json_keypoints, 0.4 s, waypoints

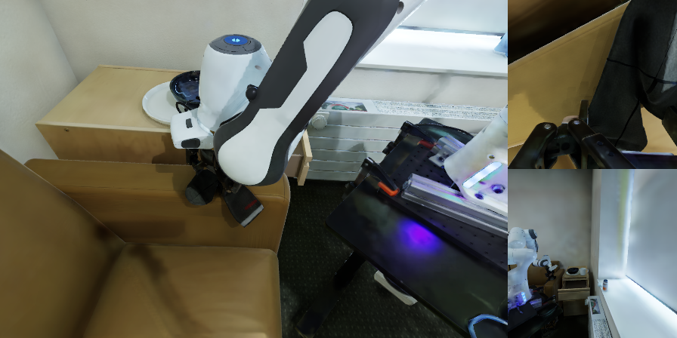R 426 415 24, 18 5 -98, -94 -28 -18, 72. Camera 103 627 484, 46 -51 -72, -70 -72 6
{"arm": {"points": [405.2, 408.3, 142.3, 469.9, 427.6, 32.8, 382.8, 401.8, 15.8]}}

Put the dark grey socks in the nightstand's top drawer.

{"arm": {"points": [408.6, 408.4, 135.4, 455.2, 422.6, 23.0, 409.2, 408.5, 12.9]}}
